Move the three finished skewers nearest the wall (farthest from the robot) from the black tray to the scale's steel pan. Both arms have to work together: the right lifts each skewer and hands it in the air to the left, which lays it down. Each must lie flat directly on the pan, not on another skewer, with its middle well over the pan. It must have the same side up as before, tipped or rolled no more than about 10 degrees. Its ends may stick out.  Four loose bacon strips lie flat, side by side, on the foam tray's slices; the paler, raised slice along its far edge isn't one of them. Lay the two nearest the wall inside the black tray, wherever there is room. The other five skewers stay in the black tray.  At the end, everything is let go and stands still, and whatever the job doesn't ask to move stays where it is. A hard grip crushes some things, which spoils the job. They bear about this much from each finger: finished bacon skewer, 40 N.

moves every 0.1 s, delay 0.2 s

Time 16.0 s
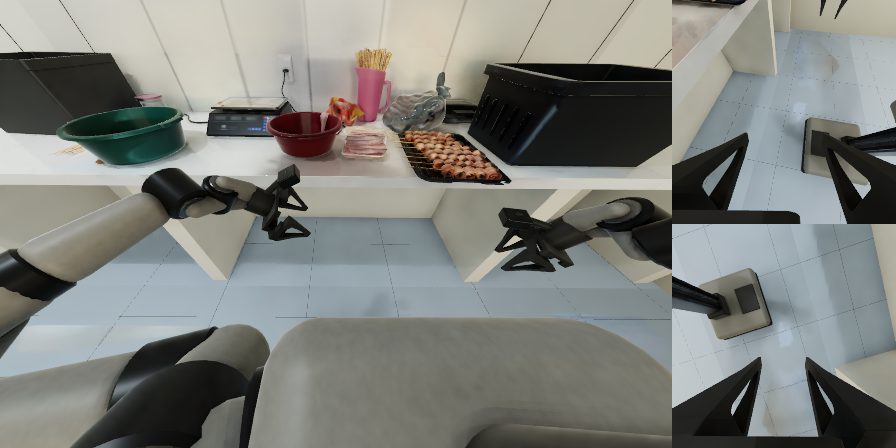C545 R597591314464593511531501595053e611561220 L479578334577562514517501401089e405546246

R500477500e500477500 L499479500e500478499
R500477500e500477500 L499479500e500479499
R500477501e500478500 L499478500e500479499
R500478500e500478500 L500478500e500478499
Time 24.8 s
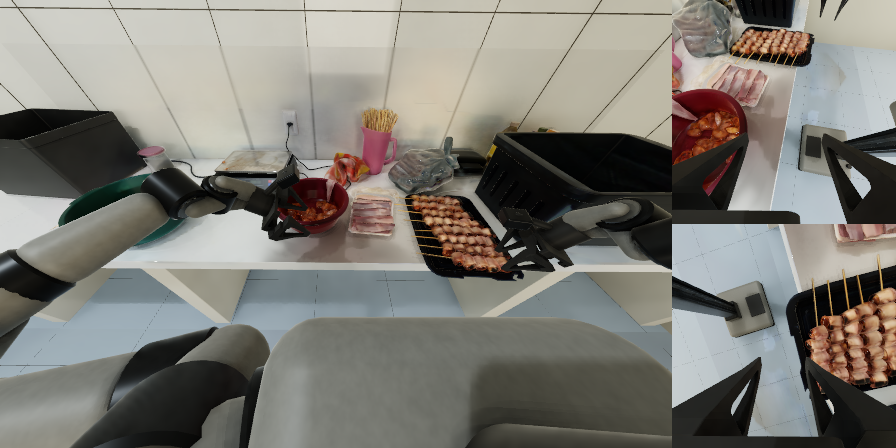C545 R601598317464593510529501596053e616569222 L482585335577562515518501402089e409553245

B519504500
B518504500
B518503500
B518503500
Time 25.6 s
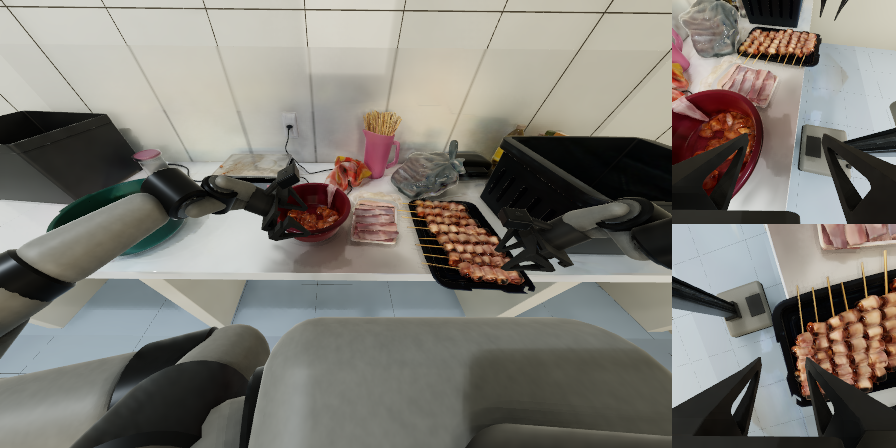C546 R601597316464593511531501595053e615568222 L483584337578562513516501401089e408552249

B518504500
B518503500
B518503500
B519503500
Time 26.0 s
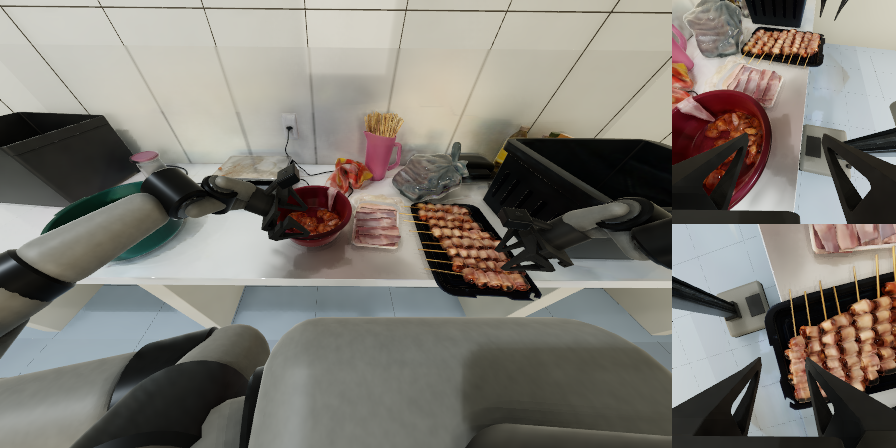C545 R598596312464593511530501595053e612567218 L480583331578562514517501401089e405552243

B519504500
B519504500
B519504500
B519503500
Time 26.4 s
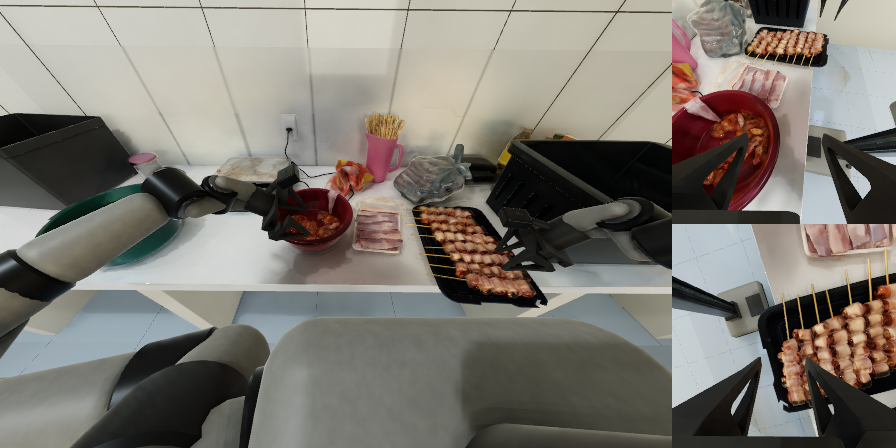C545 R601596316464593511531501595053e615567221 L483583336578562514517501401089e408551247

B519503500
B519503500
B518503500
B518504500
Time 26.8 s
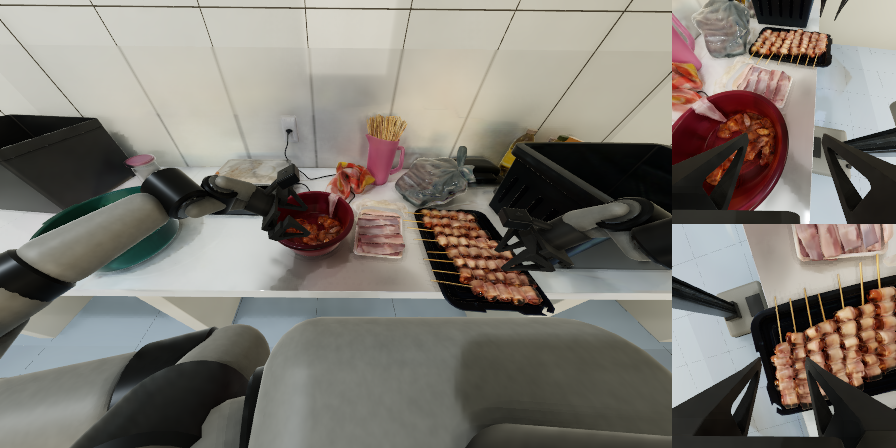C545 R600596317464593511530501595053e614567222 L482583336578562514517501401089e408551248

B518504500
B518504500
B519504500
B519503500
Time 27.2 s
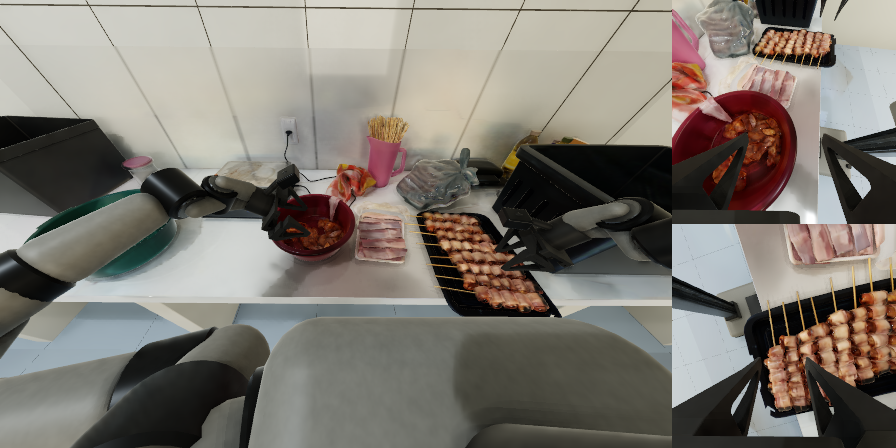C545 R600593318464593510529501596053e615564224 L481580336577562515518501402089e408549246

B519503500
B519503500
B519503500
B518504500
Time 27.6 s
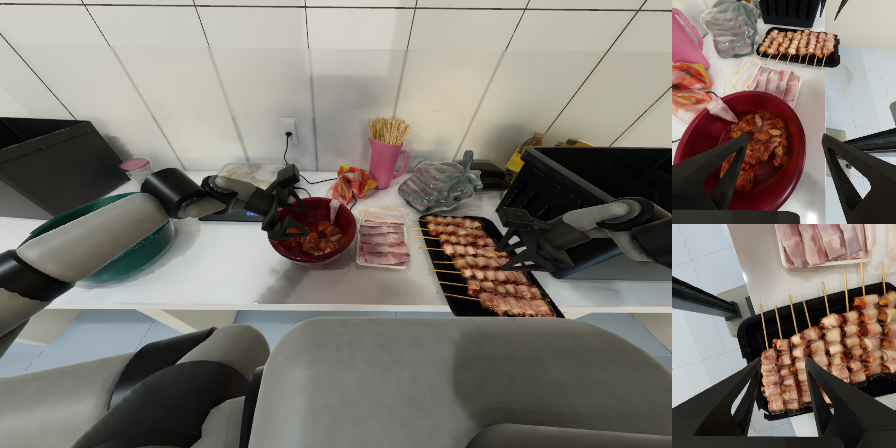C545 R601597317464593511531501595053e615568222 L483584336578562514517501401089e408552248

B518504500
B518504500
B519503500
B519503500
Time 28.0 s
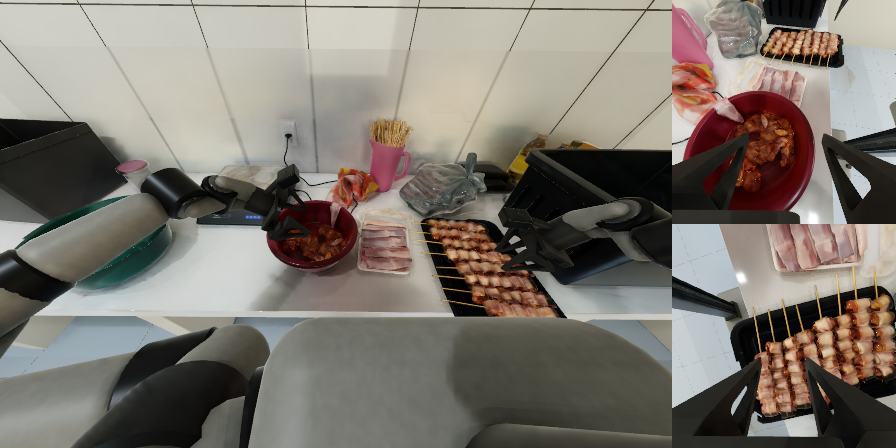C545 R602596316464593511531501595053e616566221 L484582335578562514517501401089e409551247

B519503500
B519503500
B519504500
B518504500
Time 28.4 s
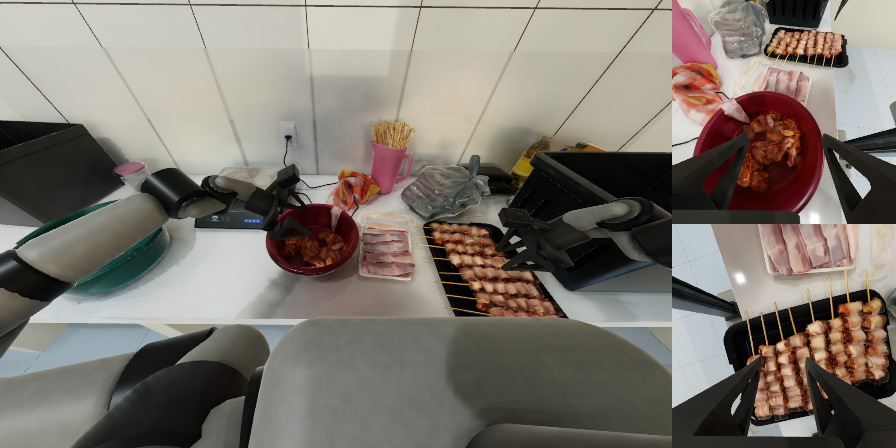C545 R600597317464593511531501595053e614567222 L482584337578562514517501401089e407552248

B518504500
B518503500
B519503500
B519503500
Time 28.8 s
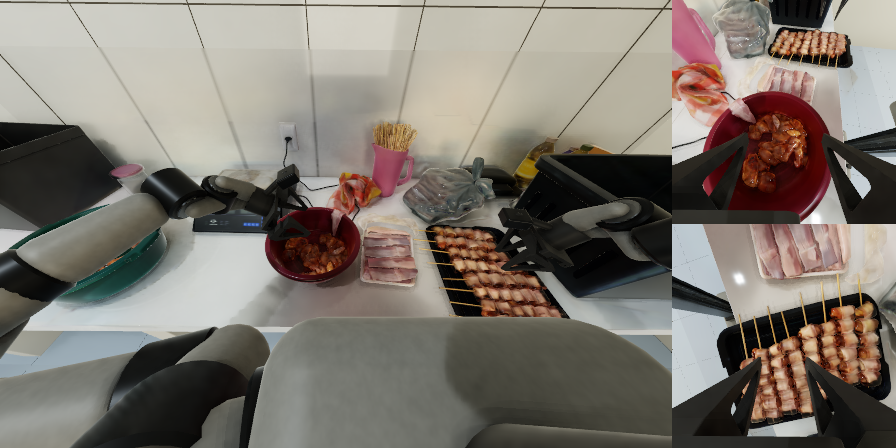C545 R598597317464593511530501595053e613568222 L480584336577562514517501402089e406553247

B519504500
B519504500
B519504500
B519503500
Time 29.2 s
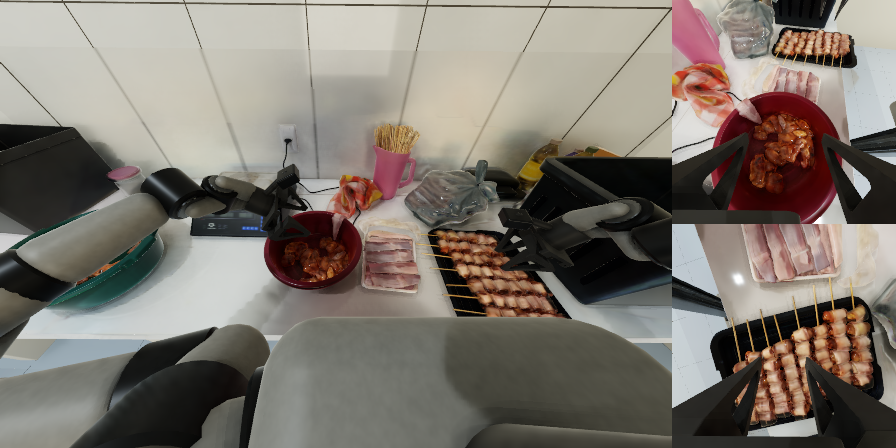C545 R599592319464593511530501595053e613562224 L481578338578562514517501401089e407547249

B518503500
B513503500
B508502500
hold
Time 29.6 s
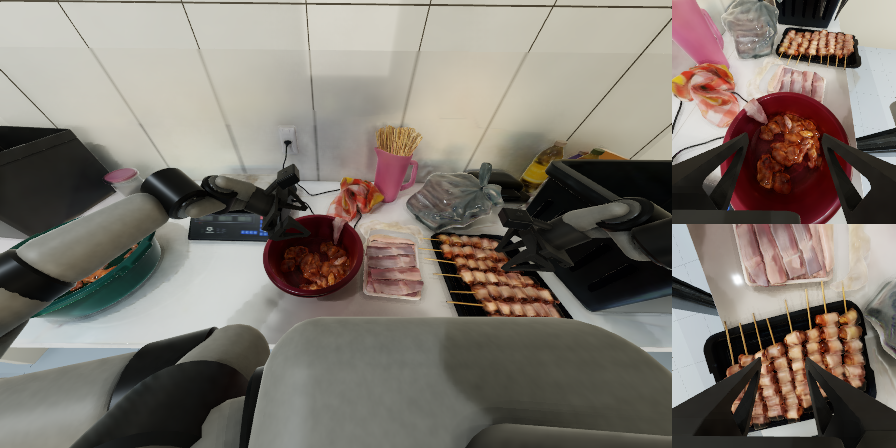C545 R600596316464593511531501595053e614566221 L482582336578562514517501401089e407551247

hold
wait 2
R506502508500498497500
R511506517499496494500
R516510528499495493500
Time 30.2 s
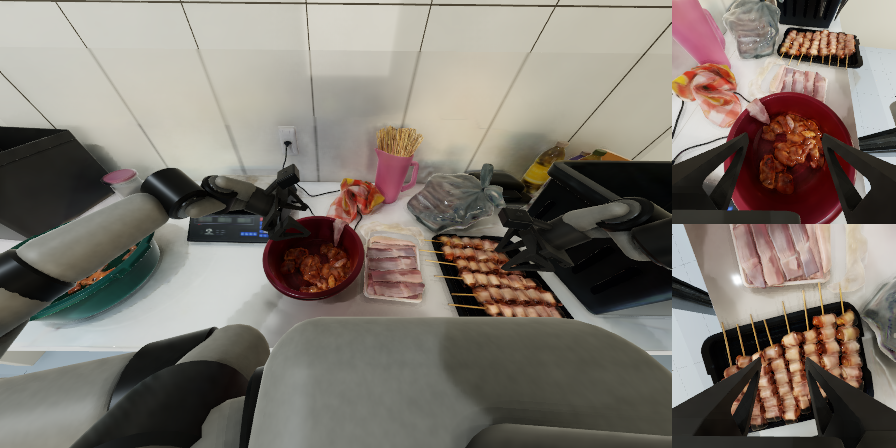C545 R600597317464593510530501595053e614567223 L481584336577562514517501402089e407552247

R518511533499494492500e512490533
R523513539499495492500e513486539
R524510545500495493500
R528508549501495491500
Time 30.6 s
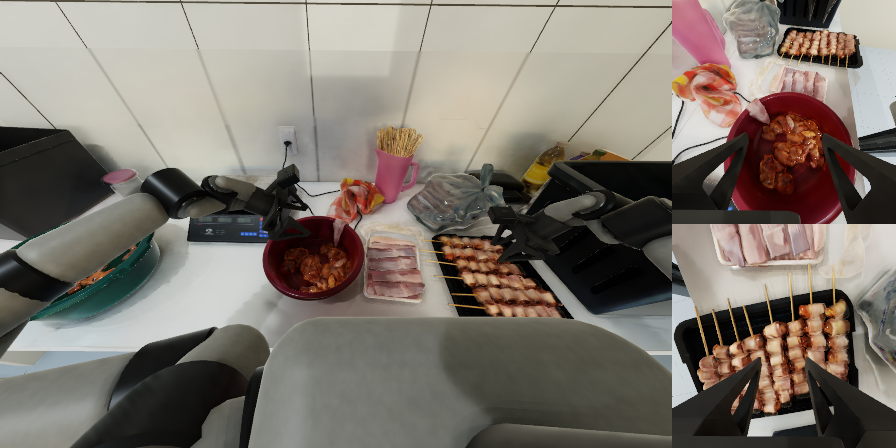C545 R606604327472596505524502597053e618563234 L481584336577562514517501402089e407552247

R525511547500494491500
R520515539498494493500
R519514534499494492500
R512515525499494493500
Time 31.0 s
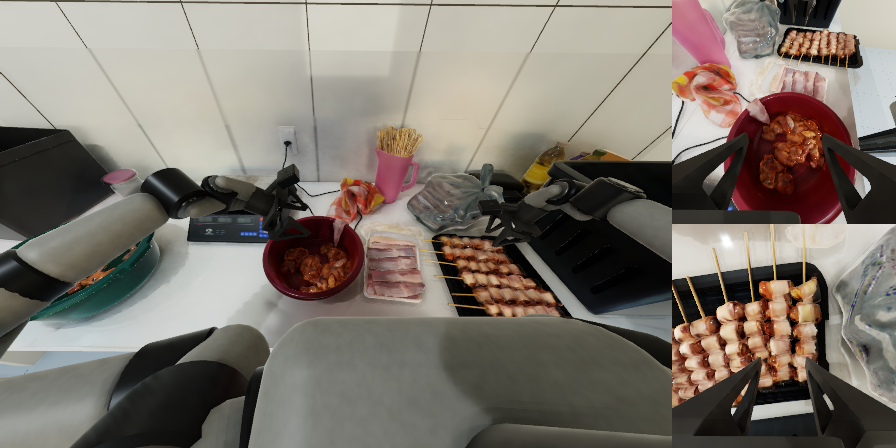C545 R618611345481598503518500598053e622551252 L481584336577562514517501402089e407552247

R506519516499495495500e491468535
R501522505498497498500e493477524
R499515499
R498504503
